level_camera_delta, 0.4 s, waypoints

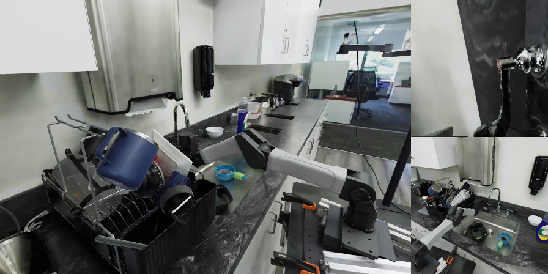R -248 368 816, -85 7 53, -2 99 -16, 74. Camera 620, 0 35 94, 100 1 0

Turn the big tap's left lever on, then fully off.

R512517514497500497499
